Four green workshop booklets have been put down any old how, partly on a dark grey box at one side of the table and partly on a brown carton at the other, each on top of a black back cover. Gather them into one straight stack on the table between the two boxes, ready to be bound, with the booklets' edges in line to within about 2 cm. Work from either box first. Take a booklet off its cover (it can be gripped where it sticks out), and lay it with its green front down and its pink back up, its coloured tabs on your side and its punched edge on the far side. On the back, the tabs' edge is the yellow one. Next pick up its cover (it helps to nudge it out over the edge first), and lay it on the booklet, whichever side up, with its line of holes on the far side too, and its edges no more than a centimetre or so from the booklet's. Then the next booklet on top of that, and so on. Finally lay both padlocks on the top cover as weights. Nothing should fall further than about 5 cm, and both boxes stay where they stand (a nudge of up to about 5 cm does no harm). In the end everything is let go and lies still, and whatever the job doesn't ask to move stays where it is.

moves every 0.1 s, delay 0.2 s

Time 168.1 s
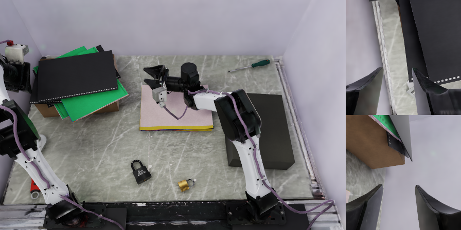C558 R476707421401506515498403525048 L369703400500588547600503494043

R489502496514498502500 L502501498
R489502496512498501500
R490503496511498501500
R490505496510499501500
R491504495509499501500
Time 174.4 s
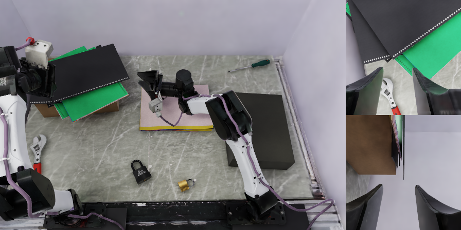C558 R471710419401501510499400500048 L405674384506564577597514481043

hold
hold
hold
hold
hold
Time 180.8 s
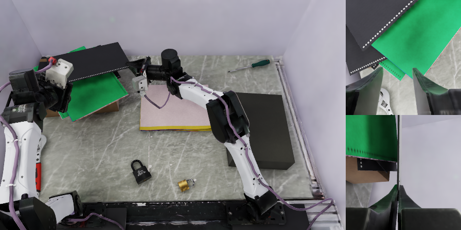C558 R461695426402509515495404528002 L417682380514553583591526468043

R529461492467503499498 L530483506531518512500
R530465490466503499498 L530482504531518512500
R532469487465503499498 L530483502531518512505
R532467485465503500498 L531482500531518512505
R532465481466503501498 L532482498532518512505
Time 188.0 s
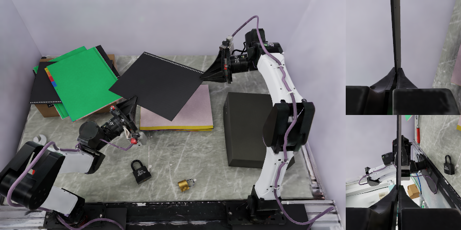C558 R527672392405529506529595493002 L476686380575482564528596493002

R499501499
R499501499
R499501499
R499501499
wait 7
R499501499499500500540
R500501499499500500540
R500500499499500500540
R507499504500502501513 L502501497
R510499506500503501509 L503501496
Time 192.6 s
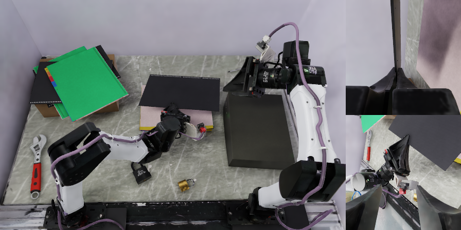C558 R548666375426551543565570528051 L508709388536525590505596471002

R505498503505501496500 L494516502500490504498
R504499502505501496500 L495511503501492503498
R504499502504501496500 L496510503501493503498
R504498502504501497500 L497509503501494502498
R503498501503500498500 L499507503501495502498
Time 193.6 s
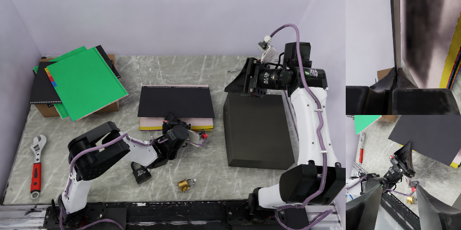C558 R549666376429552547569566531051 L506721386524531592499595469002

L500500503502497499498
L500499503502497500498
L499500503502497500498
L499500503501497500498
L499500503501497500498
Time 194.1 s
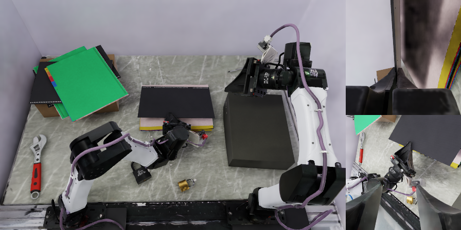C558 R549666376429552547569566531051 L506722386523530592500595469002

L499500503
L500499502
L500499501
hold
hold
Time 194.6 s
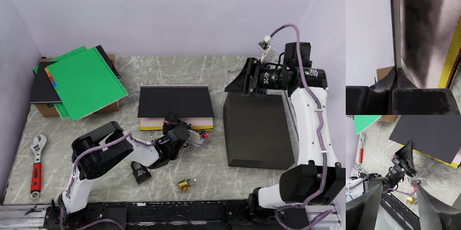C558 R549666376429552547569566531051 L506722387521529593500595470002

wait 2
L501501500
L501502500
L501505499
L502507499
L502507499500500500526
L502506499501500500526
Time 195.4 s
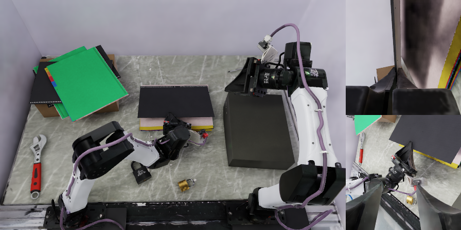C558 R549666376429552547569565532051 L506723387521529593500595470002

L501504499500500500523
L501502500499501500500
L501502500496501499500
L503504500493502499500
L504508499487503499500
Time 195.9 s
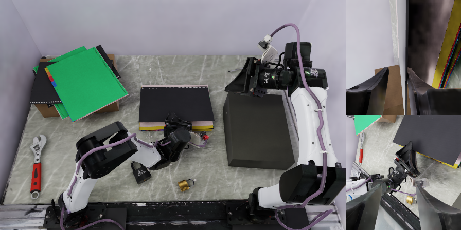C558 R549666376429552547569565532051 L507725387521530593500595470027

L504510498482503500500
L501511498479503500500
L497508498477502500500
L494506498477501499500
L493507497476501499500
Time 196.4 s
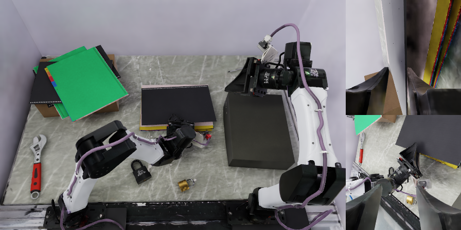C558 R549666376429552547569565532051 L510729386522542588500590456027

L493508491478501500500
L492508486480501501500
L491504479485500501500
L491499475490500500500
R497501501501499499500 L493487473494500500500
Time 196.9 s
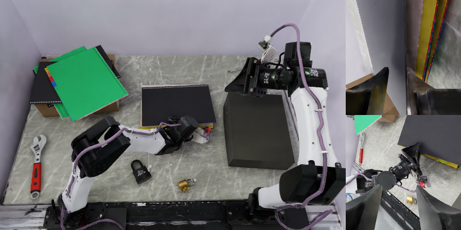C558 R549666376429552547569565532051 L510732386522559577501579439027

R494502503503498498500 L494479470497500499500
R487504507507496495500 L488470472497498499500
R480506512512494492500 L478464477498496499500
R475509515516493489500 L465463487498491497500
R475512518519493487500 L455464495498488495500
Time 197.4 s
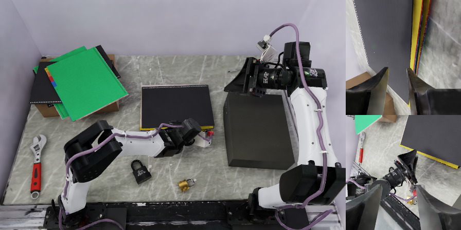C558 R548665376428552547568564534051 L511727378525563573504575434027

R482514518518495487500 L455473498497488495500
R484512518519496487500 L450479503497487495500
R485511518520496487500 L448481505497486494500
R484511517520496488500 L449484504496486493500
R484511516521496488500 L449480505496486491500
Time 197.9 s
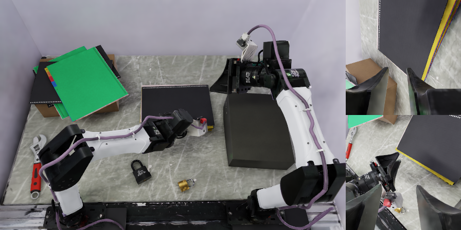C558 R538668380428552547569551551051 L502712378523560577520574436027

R484510516522496488500 L451479505497486489500
R486508516522496488500 L454482503496487490500
R486506515524496488500 L455484503496488489500
R486506516525496488500 L455486502495488489500
R487507515524496488500 L458486502495489489500
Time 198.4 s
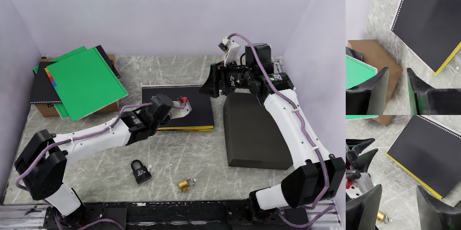C558 R530672383429551549569533564051 L487701383517555582543571444027

R487506515524497489500 L457484502496489488500
R487505516525497489500 L458482502496489488500
R487506516524497489500 L461481502497490487500
R487505516524497489500 L461478502497489486500
R487504516525497489500 L462474503498489485500
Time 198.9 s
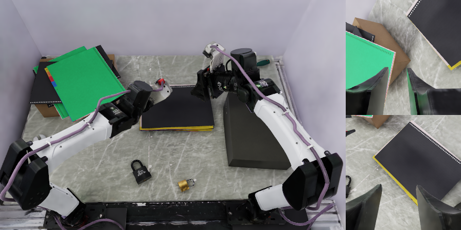C558 R523677386431549553566512575051 L472693387511554584562562452027

R487507516524497490500 L464473502499490486500
R486510516524497489500 L463473501499490485500
R485510517524498489500 L462475500499490485500
R486510517523498490500 L464477499499491486500
R485513517523498490500 L463476499500490485500
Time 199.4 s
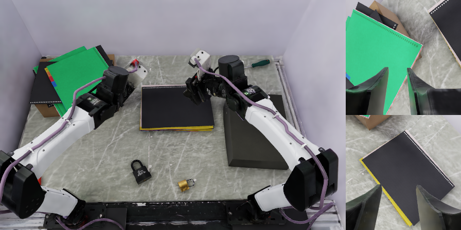C558 R517680388431544557559489580051 L458684391505551586578551465027

R485515517523498489500 L464476497500490485500
R485514516522499490500 L466477497500491485500
R484513516523498490500 L464476497501491485500
R484512515524499490500 L464477496501491484500
R486511514523499491500 L467479495501491485500
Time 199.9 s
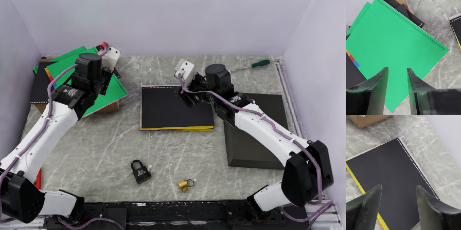C558 R510686391431540560550467580051 L442674394498549587591538481027

R484511513524499491500 L466478495501491484500
R483510512524499491500 L467477496501491484500
R485509512524499491500 L469480496501492485500
R482510510525499491500 L467481497501491485500
R481510510526499491500 L468486498500492484500
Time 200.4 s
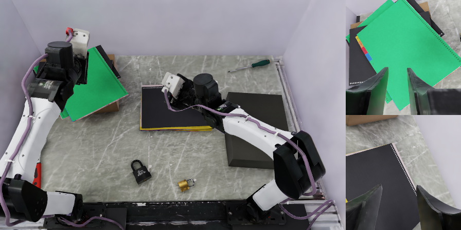C558 R504691393431535563541448575051 L429667396492546588597524496027

R485507508523499493500 L473492498499494486500
R481508507525499492496 L477496499499495487500
R479507506527499491500 L483498498499497488500
R473508505531498491500 L490500498498499491500
R470512503531498490500 L494501498498500493500
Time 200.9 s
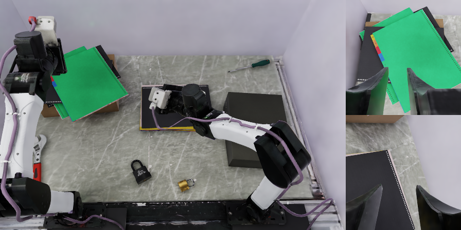C558 R495698396429528565528427563049 L414657397485543589599507513027

R470510503532498490500 L501503497498502496500
R470505503533499491500 L502505496498502497500
R468500502534499493500 L501505496498502498500
R469493502532500495500 L501505496498502498500
R473484503529501498500 L501505496498502499500
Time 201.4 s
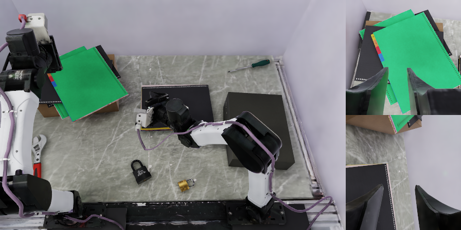C558 R483709396426522564511411544048 L411656397485543589599501516027

R478477503526502500500 L501504497
R483476503523502501500 L501503498
R487480502519503502500 L500501498
R489485501516503501500
R492488500513503501500
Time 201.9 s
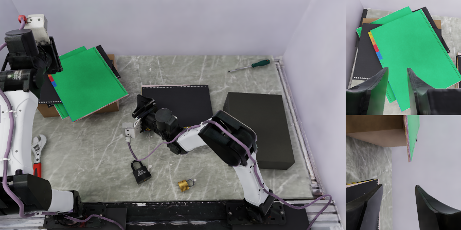C558 R471714396424512563500402518048 L412657397488545589599500514027

R494487500511503502500
R495486499510504503500
R495487499510504503500
R494489499510504502500
R495490499509503502500
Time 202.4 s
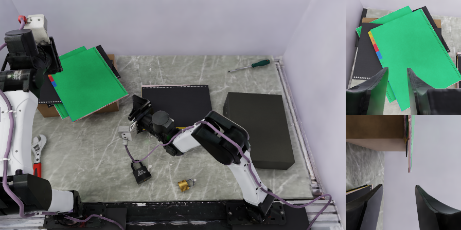C558 R467714396423508563497400509048 L412657396488545588599500514027

R498490499507504502500
R500488499506504503500
R501486499505504504500
R501487499505504504500
R502487500505504504500
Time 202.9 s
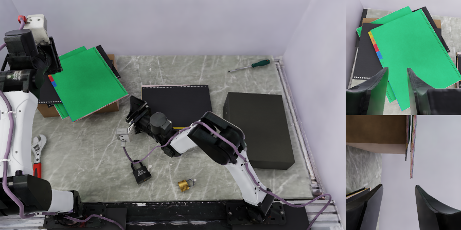C558 R465715396423507563495400505048 L412657396488545589599500514027

R502488500505504504500
R501489500504503504500
R501493500503503503500
R501496501
R501498501
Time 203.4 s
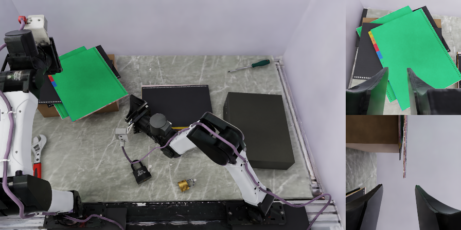C558 R465712395424502565498400501048 L412657396488545589599500514027

hold
hold
hold
hold
hold
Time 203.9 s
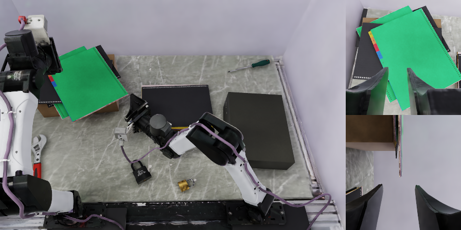C558 R465711396425500566500400500048 L412657396488545589599500514027

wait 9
R497501501
R495501503
R489501508
R484502511
R480504514
R478506516498499498500
R479506515498499497500
